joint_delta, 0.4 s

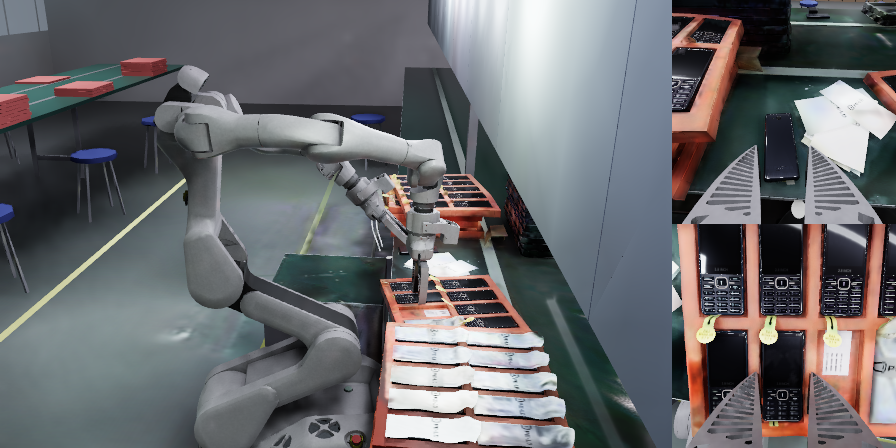R joints 11 -20 -123 -46 162 -66 -43, 319 -181 40, -1 0 -100, 4 -100 0, 63. L joints 58 63 43 -123 -99 34 55, 339 201 60, 69 -7 -72, -10 -99 0, 62. Base. Camera 11 -1741 815, 5 94 -34, 100 -5 0

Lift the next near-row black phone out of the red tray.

R499498501491493510504502 L484535480475470531471501 B500500500
